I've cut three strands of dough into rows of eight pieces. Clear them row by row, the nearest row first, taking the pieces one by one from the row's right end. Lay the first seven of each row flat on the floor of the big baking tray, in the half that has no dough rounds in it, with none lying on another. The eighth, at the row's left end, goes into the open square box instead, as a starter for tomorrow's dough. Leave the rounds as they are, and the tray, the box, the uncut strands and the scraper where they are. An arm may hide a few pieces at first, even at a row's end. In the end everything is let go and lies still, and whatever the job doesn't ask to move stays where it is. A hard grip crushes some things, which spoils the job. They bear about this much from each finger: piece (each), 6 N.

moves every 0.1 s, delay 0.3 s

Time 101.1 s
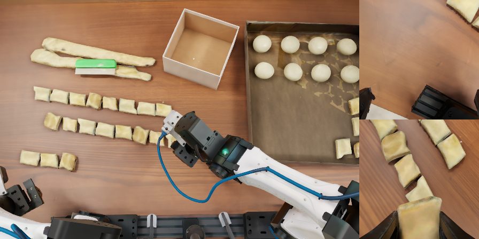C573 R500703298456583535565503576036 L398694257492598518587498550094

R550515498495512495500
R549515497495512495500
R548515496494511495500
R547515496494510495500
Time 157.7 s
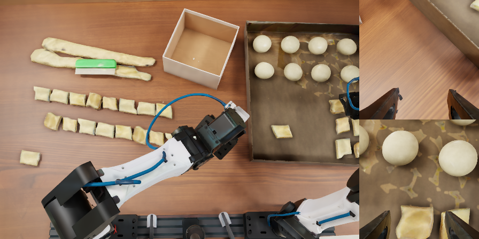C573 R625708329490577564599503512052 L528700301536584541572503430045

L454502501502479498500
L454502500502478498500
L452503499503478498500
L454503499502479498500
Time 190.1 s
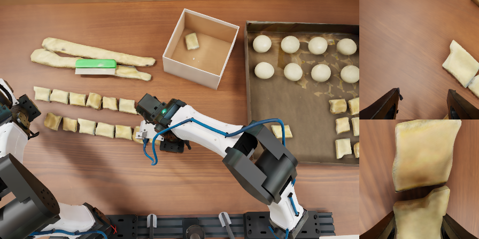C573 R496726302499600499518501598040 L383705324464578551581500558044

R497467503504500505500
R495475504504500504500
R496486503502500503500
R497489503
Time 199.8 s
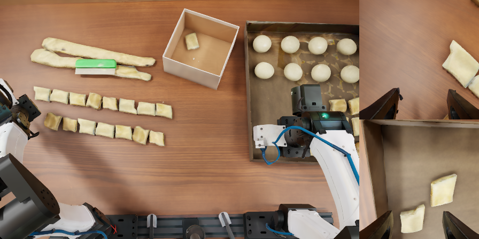C573 R570704296502600508505492600048 L383705324464578551581500558044

R462493510502511499500
R460494510502511499500
R460495510501511500500
R460497510502511500500
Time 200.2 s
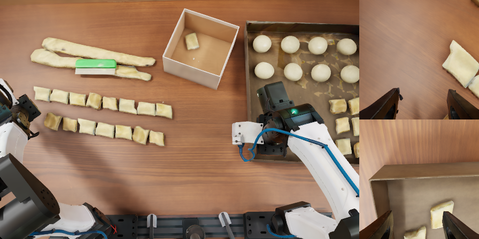C573 R557705297502600506509494599048 L383705324464578551581500558044

R459499511502511500500
R458500510502510501500
R457500511502510501500
R456500511503509502514
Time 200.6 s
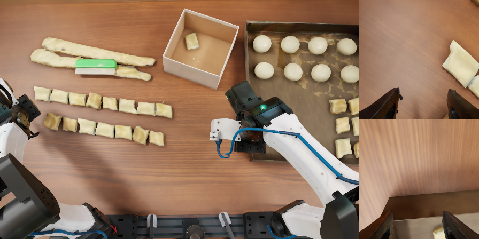C573 R544707297503600502515497599048 L383705324464578551581500558044

R454500511503509503514
R453500510502509503506
R452501510501508503500
R451501510501508504500
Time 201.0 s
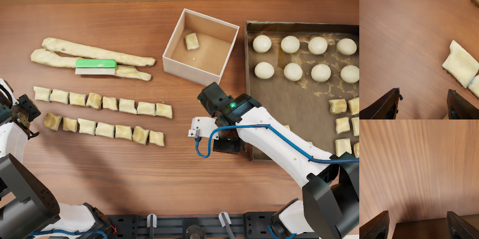C573 R531710299504600500520499598058 L383705324464578551581500558044

R451502508501507504500
R450501507501507504500
R450501507501506504500
R450502507501506503500
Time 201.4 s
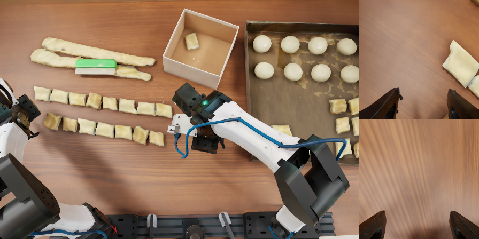C573 R518713300504600499526500597061 L383705324464578551581500558044

R452502506501506503500
R454502504501505502500
R460501502501505502500
R466499502501504502500
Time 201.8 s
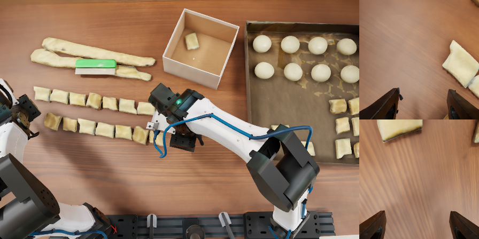C573 R503716303501600499529501596061 L383705324464578551581500558044

R472498502501503502500
R475497502
R478497501
R480497500
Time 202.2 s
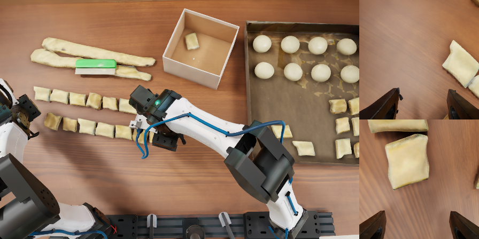C573 R492718304500600499532501595061 L383705324464578551581500558044

R483497500
R484496500
R484496500
R483496500
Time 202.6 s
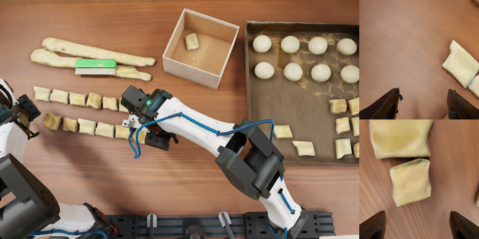C573 R488719305499600499533501594061 L383705324464578551581500558044

R484497500
R487496499
R490496499
R491495499
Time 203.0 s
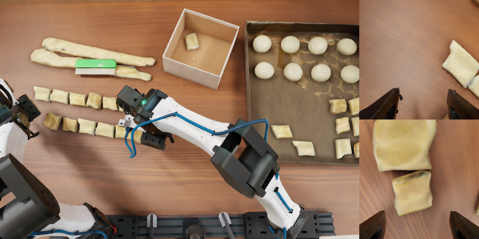C573 R485720305499600499533501594061 L383705324464578551581500558044

R491495499
R492495499
R492495499
R493496499
R496498499
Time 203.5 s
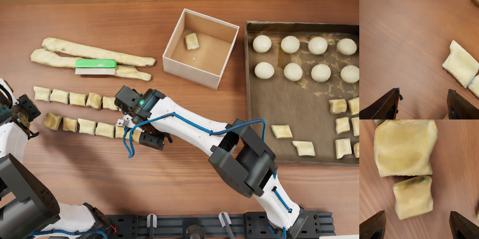C573 R484720305499600499533501594061 L383705324464578551581500558044

hold
hold
hold
hold
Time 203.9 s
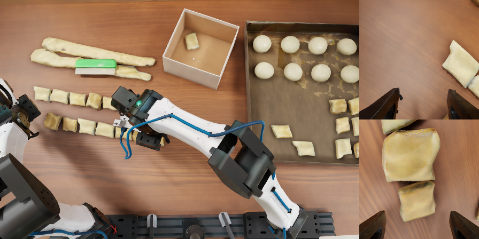C573 R482719305498600500533501594061 L383705324464578551581500558044

hold
R503510498499500498500
R505520496498501497500
R505524496498501497500
R505524496
R506520496499500498495
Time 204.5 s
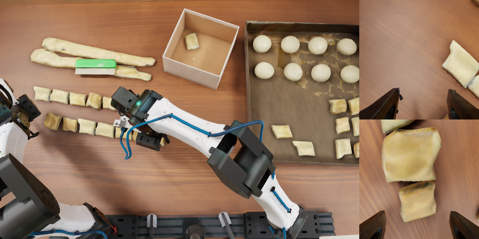C573 R482720304499600499534501594061 L383705324464578551581500558044

R507517495499500498495
R504508498500500499495
R501502500500500501495
R500501500501500501495
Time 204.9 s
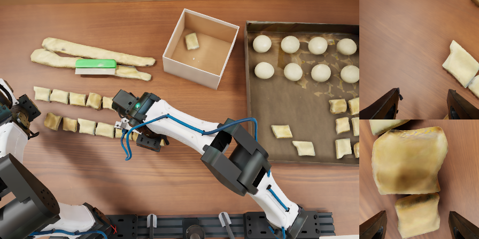C573 R482725304500600499534501594058 L383705324464578551581500558044

R501501500500500501495
R501501500500500500495
R501501500500500500495
R501501500500500500495
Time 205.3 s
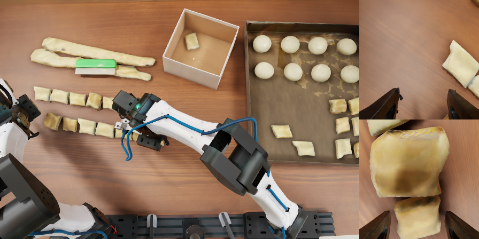C573 R482726304500600499534501594050 L383705324464578551581500558044

R501501500500500501495
R501501500500500500495
R502501499500500500495
R502501499500500500495
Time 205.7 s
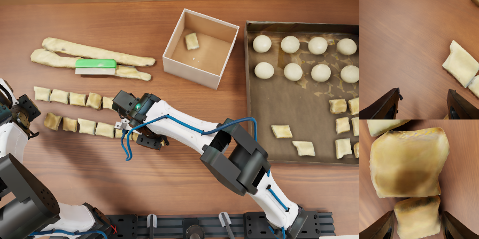C573 R482726305500600499534501594044 L383705324464578551581500558044

R502501499500500500495
R502500499
R502500499
R502500499
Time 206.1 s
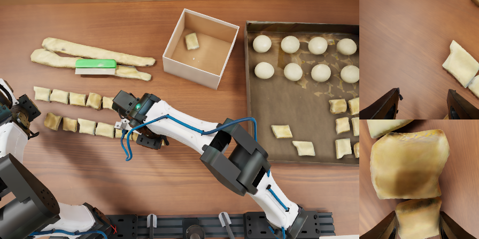C573 R482726305499600499534501594038 L383705324464578551581500558044

R502500499
R503493500
R504486500501500501500
R502475501502500502500
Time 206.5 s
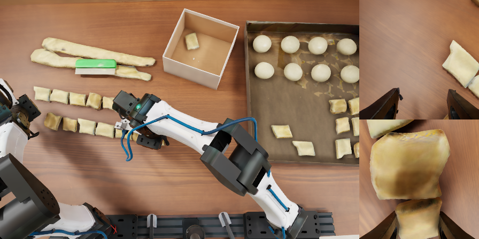C573 R482726305499600499534501594036 L383705324464578551581500558044

R501464502503500504500
R497466504504500505500
R495472506504500505500
R497482504503500503500
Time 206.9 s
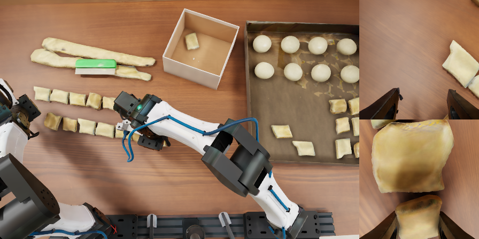C573 R483725303500600498534502594036 L383705324464578551581500558044

R498487504
R499487503
R499487504
R498488504
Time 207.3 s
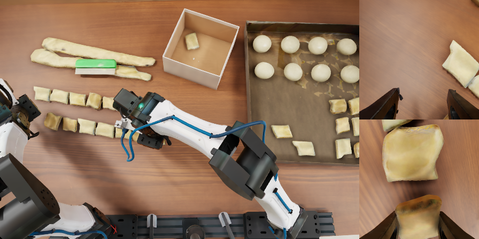C573 R483720304497600500534501594036 L383705324464578551581500558044

R497490504
R497493504
R498495503
R497496503
R497496503
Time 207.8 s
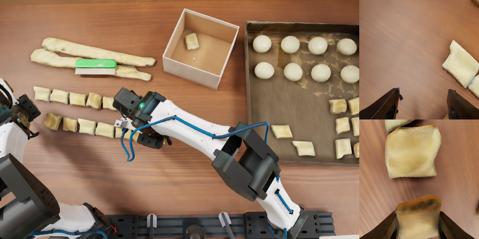C573 R483718304496600501534500594036 L383705324464578551581500558044

R498497502
R499499501
hold
hold
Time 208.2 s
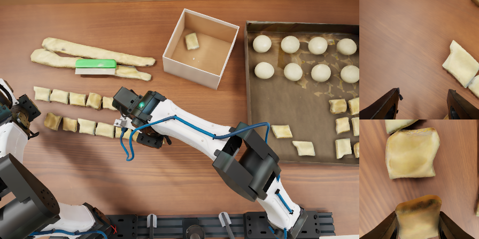C573 R482717304496600501534500594036 L383705324464578551581500558044

hold
R504499501
R509498501
R518497500
R528498498
R538501499
R542503499498498498500
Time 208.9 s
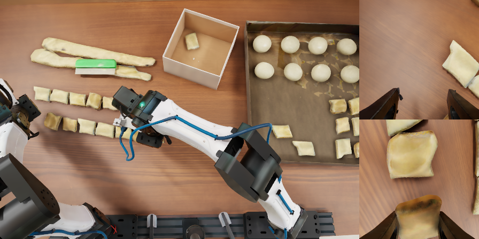C573 R482715304494600502534500594036 L383705324464578551581500558044

R545502498498497498500
R546501498498496498500
R546501497498495497500
R545502497498495497500
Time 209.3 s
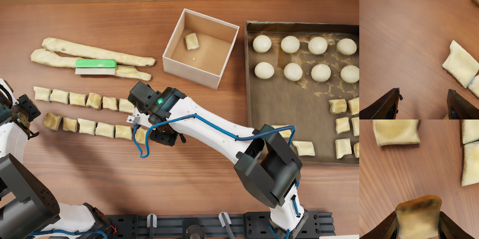C573 R493712305494600503535499594036 L383705324464578551581500558044

R545503496497494497500
R546503496497494498500
R546503495497494498500
R546503494496493497500
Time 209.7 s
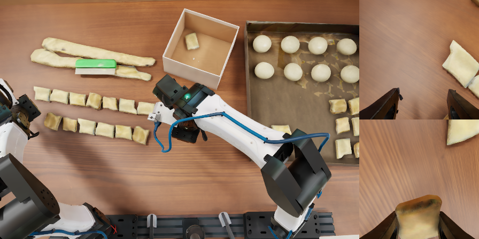C573 R507708306495600503533498594036 L383705324464578551581500558044

R544503493496493497500
R545504492495492497500
R546504491495492497500
R545504491495492497500
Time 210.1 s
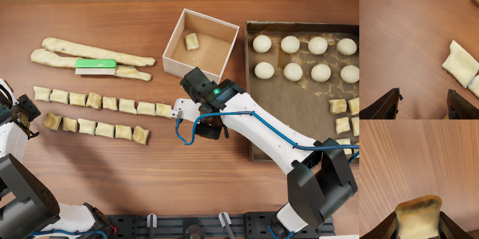C573 R521705308495600505531497595036 L383705324464578551581500558044

R544506490495492498500
R544508490494492498500
R545511490494492498500
R543513490494492498500
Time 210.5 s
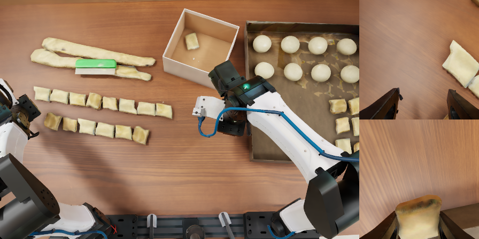C573 R535702309496600505527496596036 L383705324464578551581500558044

R543514489494491498500
R542514489494491499500
R542516489493491499500
R541518489493491499500
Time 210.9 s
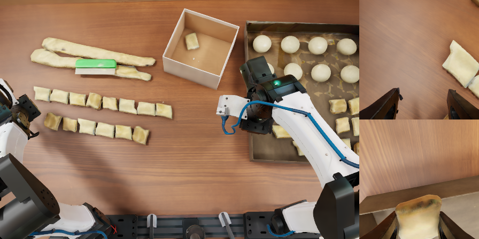C573 R550701310497600505525496597036 L383705324464578551581500558044

R539522489494491500500
R538524489494492500500
R537526490494492500500
R536527490494492500500
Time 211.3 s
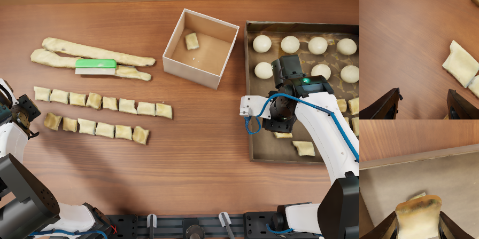C573 R565702310499600504521497598036 L383705324464578551581500558044

R536530489493492501500
R536533488492493501500
R535533491492494501500
R534532493493494502500
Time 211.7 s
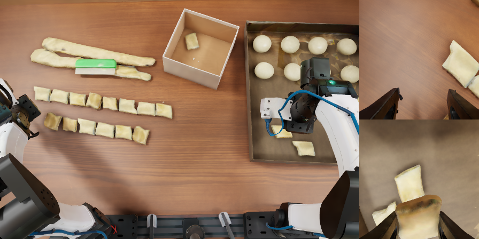C573 R579705310500600505518495598036 L383705324464578551581500558044

R525536487491495503500
R516538482491495503500
R505532483491496504500
R497534480491497504500
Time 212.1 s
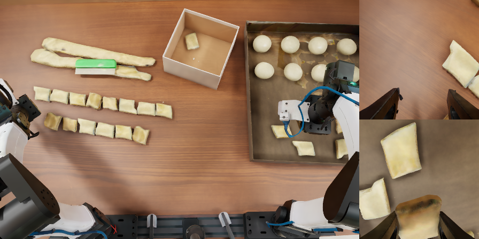C573 R592710310501600503516496599036 L383705324464578551581500558044

R494535480491498504500
R493532480491498504500
R493530481491499504500
R494529485493499503500
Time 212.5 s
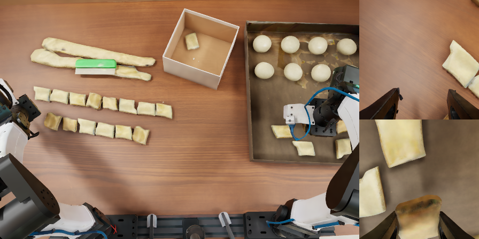C573 R596715309501600502514498599036 L383705324464578551581500558044

R494529484493500503500
R494528483492500504500
R496519489494499503500
R498512496497499502500
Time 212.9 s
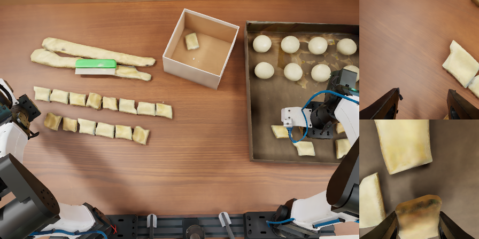C573 R595719309501600501513499599036 L383705324464578551581500558044

R498511496497499502500
R498511495497500502500
R498511495497500502500
R498511495497500502500
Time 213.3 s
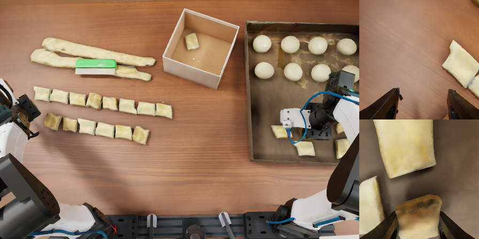C573 R595721308500600501513499599036 L383705324464578551581500558044

R498511495497500502500
R498511495497500502500
R497511494496500502500
R497509494497500502500
R498506495
R498504496
R497504496
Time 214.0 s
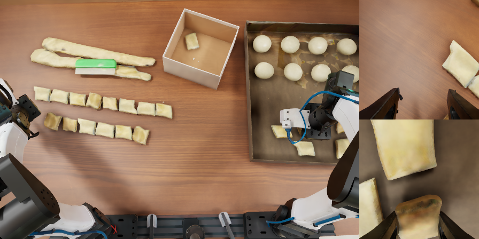C573 R595722308500600499513501599036 L383705324464578551581500558044

R497503497
R498502498
hold
hold
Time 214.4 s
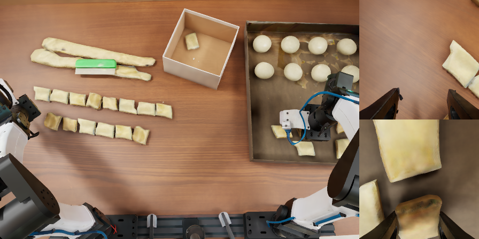C573 R595723308500600498513502599036 L383705324464578551581500558044

hold
hold
R500500500500500500509
R500499500500500500509
R500494501501500499505
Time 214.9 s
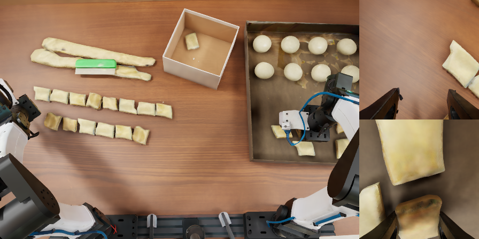C573 R595724307499600498513502599036 L383705324464578551581500558044

R501488502503500499500
R501479503505500498500
R501470504508500497500
R501464504510500496500
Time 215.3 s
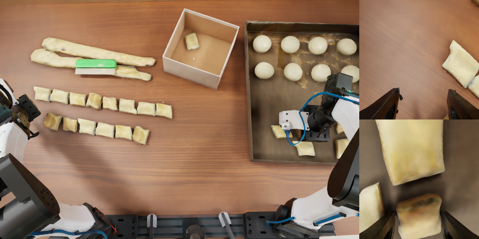C573 R595724307499600498513502599044 L383705324464578551581500558044

R501463503510500496500
R494467501506500497500
R487472500503500498500
R476476502503501499500
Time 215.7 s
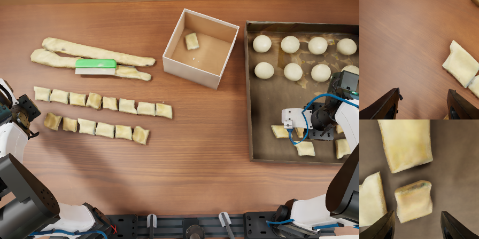C573 R595716308502600506512494599044 L383705324464578551581500558044

R467477506504502498500
R462478506504504498500
R461481504502506498500
R462483503502508498500
